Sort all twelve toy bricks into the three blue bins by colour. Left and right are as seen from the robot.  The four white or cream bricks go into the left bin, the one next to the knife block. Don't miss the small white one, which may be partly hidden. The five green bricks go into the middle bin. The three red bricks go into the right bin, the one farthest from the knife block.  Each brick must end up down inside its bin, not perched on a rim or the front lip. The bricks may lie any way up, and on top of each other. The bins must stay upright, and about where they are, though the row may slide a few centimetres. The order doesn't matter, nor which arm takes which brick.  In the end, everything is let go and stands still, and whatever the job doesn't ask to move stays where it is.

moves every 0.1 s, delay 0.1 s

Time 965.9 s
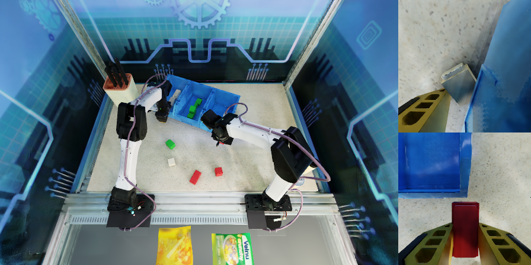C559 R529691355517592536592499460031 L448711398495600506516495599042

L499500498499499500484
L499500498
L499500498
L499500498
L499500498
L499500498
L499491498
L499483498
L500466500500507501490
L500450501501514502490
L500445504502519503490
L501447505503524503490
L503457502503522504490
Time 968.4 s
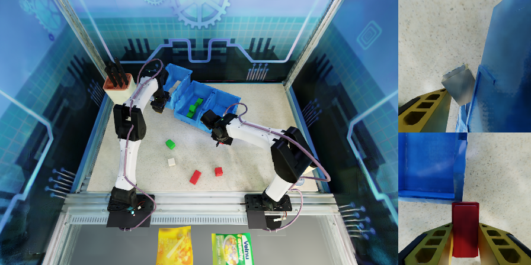C559 R529691355517592536592499460031 L447694403495599512530490595042

L502496493498510503490
L502498493498509502490
L502500493497508502490
L502505492496506501490
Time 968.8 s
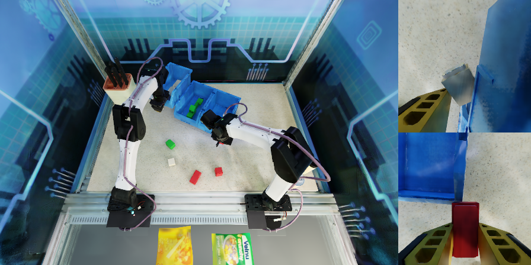C559 R529691355517592536592499460031 L446690403492599514539490591042

L506509494496500498490
L506508501499494497490
L501507506501490497490
L499507507502490497490
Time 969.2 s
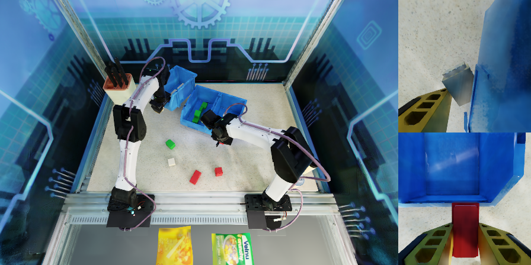C559 R529691355517592536592499460031 L447691399492599510548495588041

L499507507502490497490
R494492503 L496501500503497498490
R488484505502499500490 L492495492504504499490
R478471508503499499490 L487483481506516500490
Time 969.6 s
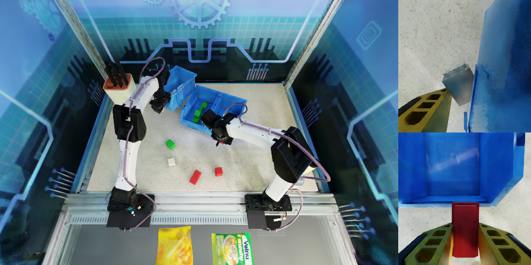C559 R528689357515591538592502460031 L448692399494599511547493588041

R473467506502499496490 L482470470506528502490
R468468508501499494490 L478456469507536503490
R468471511500499493490 L478445474509540502490
R483492524500500492490 L486443509513540500490
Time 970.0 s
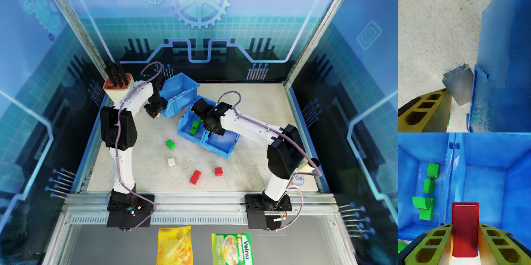C559 R515675364513588546592506462031 L443686384492599509573500568040

R496511535499500491490 L493443540516539498490
R509530540499500491490 L504456568520538495490
R515538547500499491490 L511475583521537495490
R516539550502498494490 L513505576517537496490
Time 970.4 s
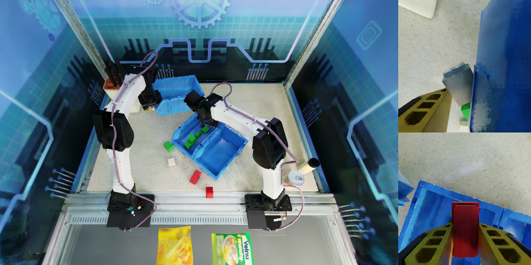C559 R516680376520587545591500459031 L442675394497598518595497531040

R510538553505496496490 L513521570514536497490
R510548553504496497490 L510528563515536497490
R514562554502496495490 L506535560516537500490
R500500500500500500490 L500500500500500500490
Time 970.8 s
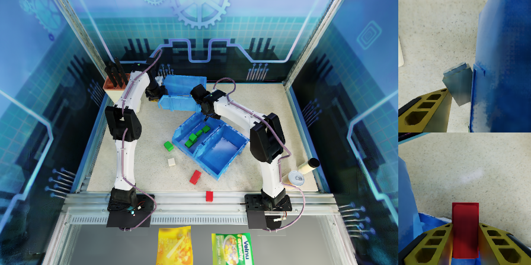C559 R518680387519583553592503462031 L447682407511597521599489498040

R500500500500500500490 L500500500500500500490
R499502489497500500490 L498491499501496501490
R499502490 L498489509506498500490
R498502490 L498489511507498501490
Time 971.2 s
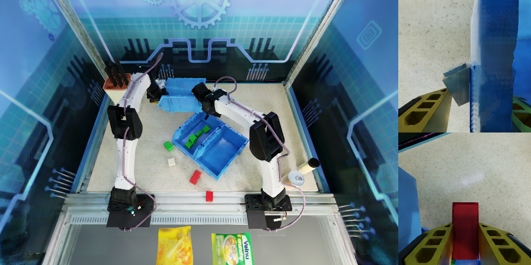C559 R519680391520581555592504461031 L448687406514598516599487493040

R498502490497499500490 L498489511507498501490
R507492488497499500490 L498489511507498501490
R515483486 L498489511507498501490
R525474471497502500490 L497485511507498501490
R530466459498504500490 L495481511507498501490
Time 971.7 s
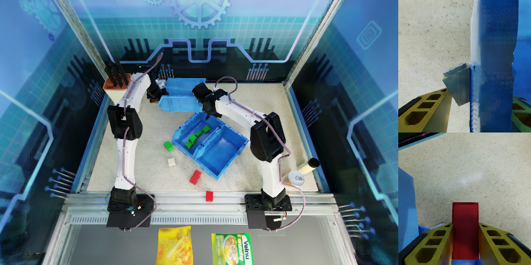C559 R521678388521581554592502461031 L448687406514598516599487493040

R529473441498508500490 L493474511507494501490
R524485429498512500490 L491467511508490502490
R518507423497515498490 L487465508508483502490
R511523421496515498490 L484469504507476503490
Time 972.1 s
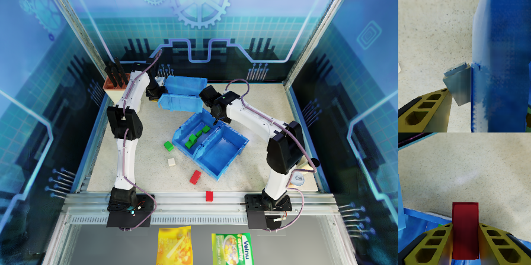C559 R529671370525582551588503453031 L447681406512598518599489494039

R510542433497517497490 L480469500508471503490
R512553444499518498490 L477466498510468503490
R510555463501516499490 L477471495512466503490
R506554477503514500490 L479476498515466502490
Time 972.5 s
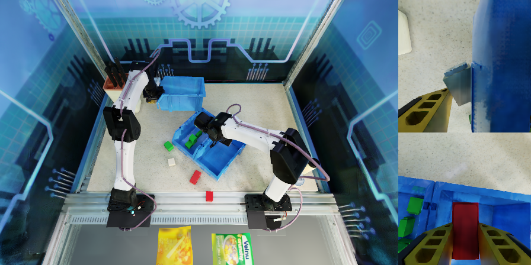C559 R533687349536584542581495442031 L442678398501599515599497514039

R500546491504509502490 L484486502517466501490
R498545496503506501490 L486493508518467502490
R497537497502503501490 L487502514518466503490
R496529498 L486509519518465504490
